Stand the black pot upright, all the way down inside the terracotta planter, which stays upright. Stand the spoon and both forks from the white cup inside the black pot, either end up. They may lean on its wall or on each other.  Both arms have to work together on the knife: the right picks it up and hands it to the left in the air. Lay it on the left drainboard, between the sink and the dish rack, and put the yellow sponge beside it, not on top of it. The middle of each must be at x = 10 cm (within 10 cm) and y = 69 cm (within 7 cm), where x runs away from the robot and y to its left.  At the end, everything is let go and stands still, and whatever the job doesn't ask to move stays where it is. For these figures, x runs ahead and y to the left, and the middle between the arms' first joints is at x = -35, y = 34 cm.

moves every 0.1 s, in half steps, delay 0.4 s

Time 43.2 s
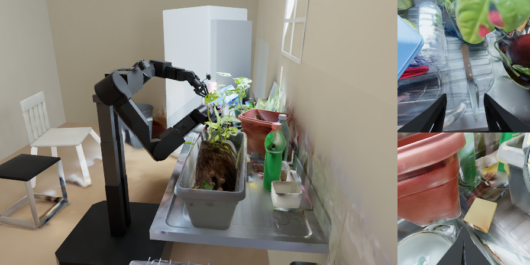C520 R534627590574541447437517424000e451647580 L513613721565575488482499402048e422565772

R504570477509500527500
R507560489506496521500
R508548485504496516500
R510540477501498512500
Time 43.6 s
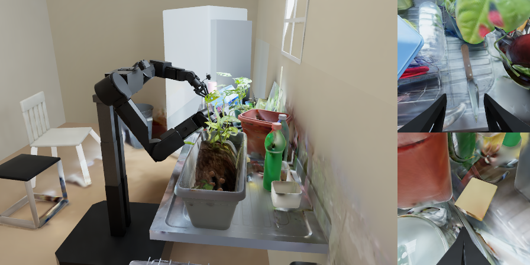C520 R535639586564562453436508423000e450648580 L513613721565575488482499402048e422565772

R506526465499502508500
R504512459496504504500
R498504462
R494502462
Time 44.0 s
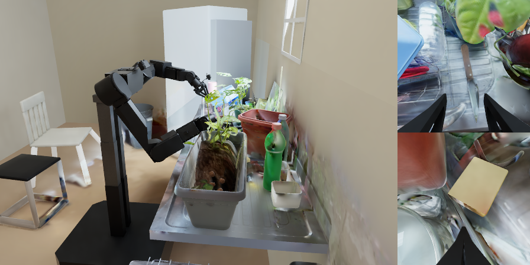C520 R536649586557572460439504421000e449649579 L513613721565575488482499402048e422565772

R490500463e483508488
R490500463e481510490
R490500465
R494498464
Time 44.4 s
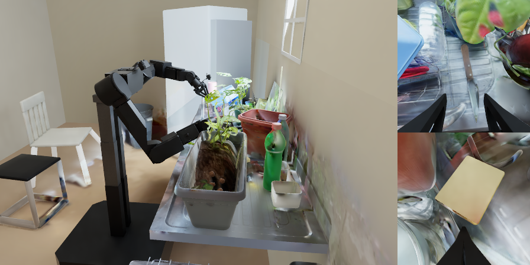C520 R536652580555573458438501421000e448649576 L513613721565575488482499402048e422565772

R496496462
R498498462
R499498476
R498498484
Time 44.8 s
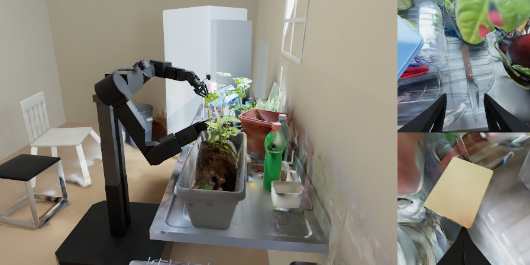C520 R534652575554573458438501421000e445650574 L513613721565575488482499402048e422565772

R499498492
R499498494
R499498494
R499500494
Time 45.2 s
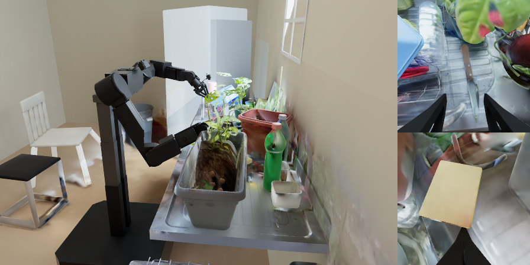C520 R534652571554573458438501422000e445650571 L513613721565575488482499402048e422565772

R499500494
R500500496
hold
hold
hold
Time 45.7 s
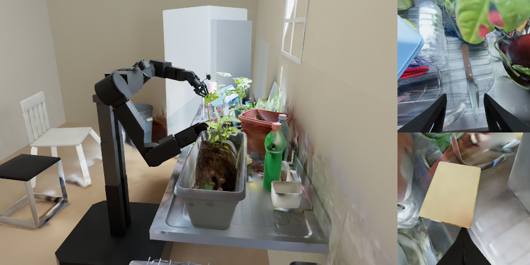C520 R534652570554573458438501422000e445650571 L513613721565575488482499402048e422565772

R501500490
R502500480
R501498472
R501498472
R503498486
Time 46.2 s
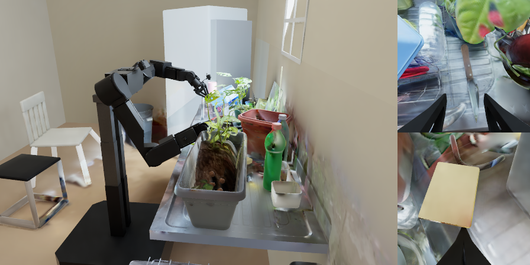C520 R534652570554573458438501422000e444650570 L513613721565575488482499402048e422565772

R501498494e499502506
hold
hold
R501498508
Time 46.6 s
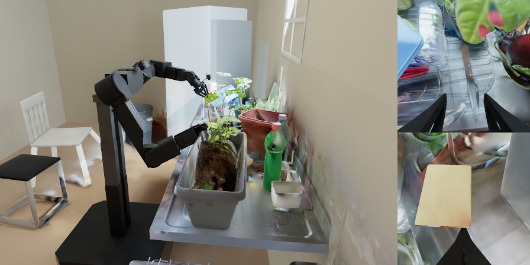C520 R534653565554573458438501422000e444650568 L513613721565575488482499402048e422565772

R501498508
R501498508
R501498508
R500500504
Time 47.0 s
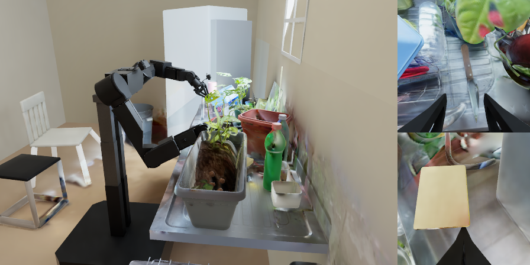C520 R534653564554573458437501422000e444650567 L513613721565575488482499402048e422565772

hold
hold
hold
R495498511498498498540
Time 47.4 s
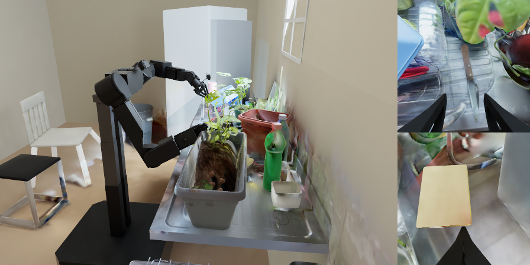C520 R534652564554573458437501422000e443651568 L513613721565575488482499402048e422565772

R490494519495496494540
R497496528495492492540
R507500531493490491540
R515500529495492490540
R513506527497492494528
R508508519498496500512
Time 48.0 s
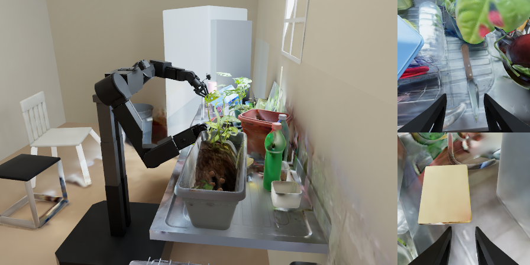C520 R533652566556570457438501422037e442651569 L513613721565575488482499402048e422565772

R501510510
R517512494498498502500
R534512482
R541514472498500502500
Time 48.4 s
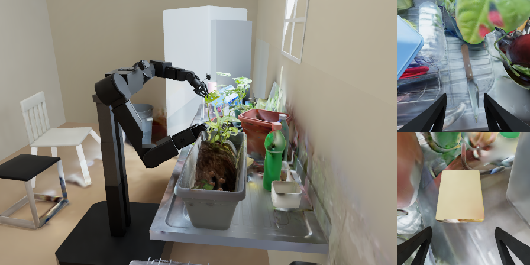C520 R536650569563564456442502419083e442652570 L513613721565575488482499402048e422565772

R546502463
R540498462498502498500
R534502462
R528504463
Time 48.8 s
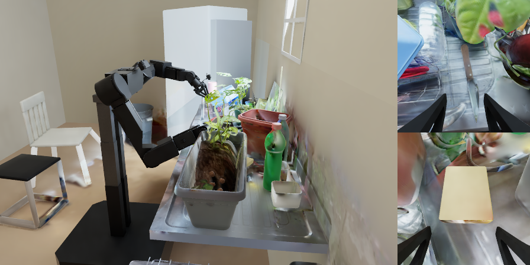C520 R538653570564564457443502418085e442652571 L513613721565575488482499402048e422565772

R530500463498504500500
R521500470e520482476
R510500477e512486479
R506500481496500502495
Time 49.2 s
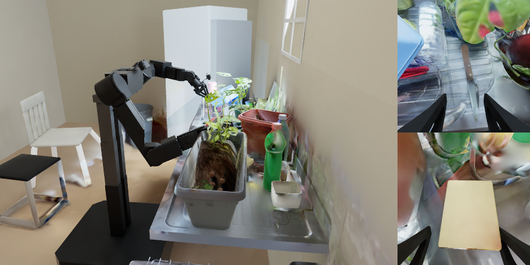C520 R545653567565563457444502417085e446649569 L513613721565575488482499402048e422565772

R507500489498500502495
R507500491498500500493
R507498491498500500493
R505498491498500502493
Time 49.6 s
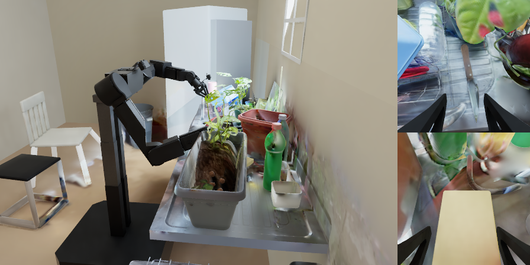C520 R547653564565562457443503418084e448648568 L513613721565575488482499402048e422565772

R503498494498500500493
R502496498500500500493
R500500502500500500493
R502498500500500500493
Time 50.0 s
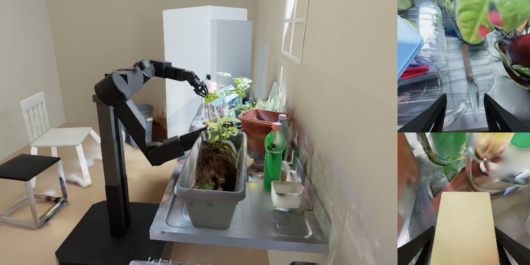C520 R548653563565562456442502418073e448647567 L513613721565575488482499402048e422565772

R500500500500500500493
R500500500500500500493
R500500500500500500493
R500500500500500500495
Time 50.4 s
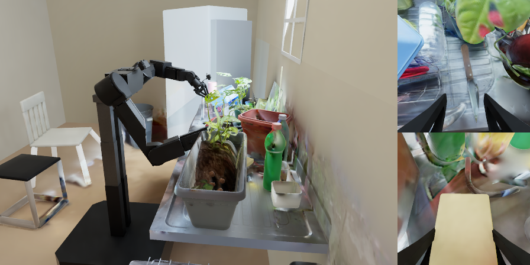C520 R548653562564563456442502418063e449647567 L513613721565575488482499402048e422565772

R500500500500500500495
R500500500500500500506
hold
hold
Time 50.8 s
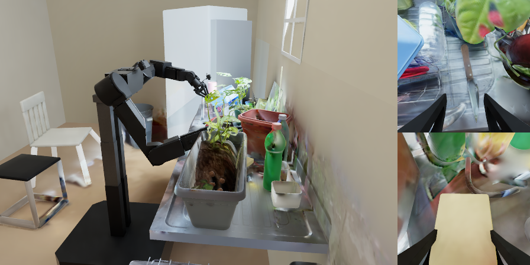C520 R548653562564563456442502418059e449647567 L513613721565575488482499402048e422565772

hold
R489492509498500496500
R478482520495500492500
R463468534493496489500
R451466549495494488500
R446464562495492494500
R449458572496488500500
R452448596501482506500
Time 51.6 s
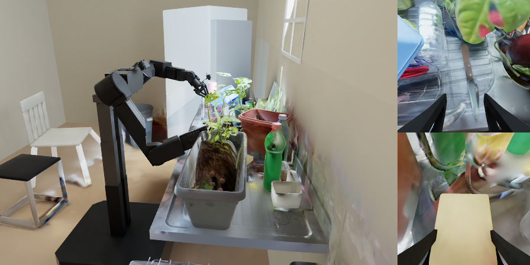C520 R547650564566559454442501418059e448647567 L513613721565575488482499402048e422565772

R448446618505476510500
R447440630510466499500
R445436626513462489500
R438438617515458486500e469524546
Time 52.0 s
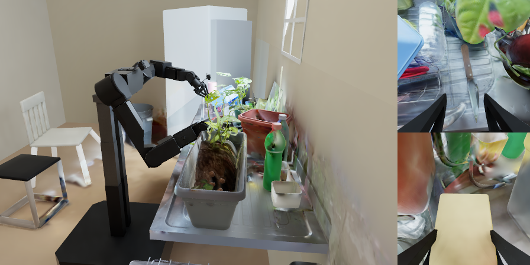C520 R537643573567558454446496416059e445650568 L513613721565575488482499402048e422565772

R438438621517456486500e471522547
R438438623521454488500
R444438620517448488500
R446448618513446491500
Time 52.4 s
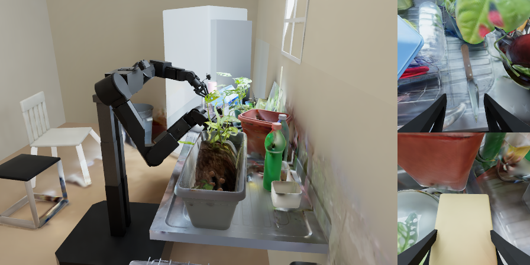C520 R529633595575560472467498406059e445651573 L513613721565575488482499402048e422565772

R448452618511444491500
R452458618509442493500
R456460613507442493500
R465464610503442492500e551468489
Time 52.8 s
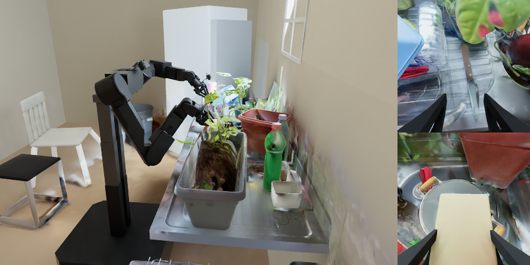C520 R519624619582557506501508400059e443652578 L513613721565575488482499402048e422565772

R471472612501442494500e561458484
R483496604493444495500
R496524597490448499500
R502548600486448501500e556452494
